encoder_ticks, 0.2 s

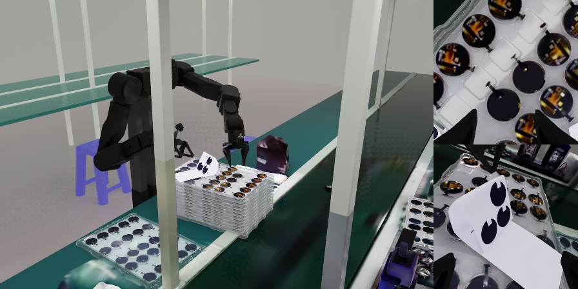R joints 8 15 2 -130 1 5 52, 375 -226 230, 93 2 -36, 13 -94 31, 99. L joints 77 8 -88 46 79 9 -59, 591 -153 216, 30 -31 -90, -71 -71 1, 55. Camera 1376 -1470 861, -52 78 -34, 83 56 0
2145,2216,2069,564,2064,2107,2643,99,2926,2141,1052,2570,2950,2154,1377,55

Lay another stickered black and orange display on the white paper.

2145,2216,2069,564,2064,2107,2643,99,2913,2151,1045,2543,2947,2142,1383,56
